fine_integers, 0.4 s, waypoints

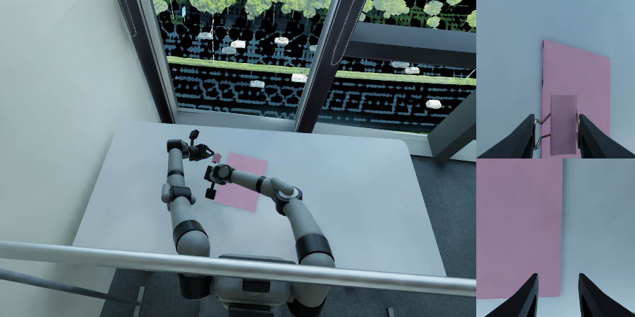R 486 162 87, 33 -4 -94, 21 98 3, 30. L 603 220 111, 38 -67 -64, -13 -72 68, 32. Camera -108 45 1259, 52 2 -85, 8 -100 2
48585,16208,8734,2974,27883,-124,3000,60308,21967,11107,23152,298,5190,3246

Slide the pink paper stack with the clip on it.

48858,15886,1692,2685,27912,-349,2926,60318,21964,11112,23152,299,5193,2736
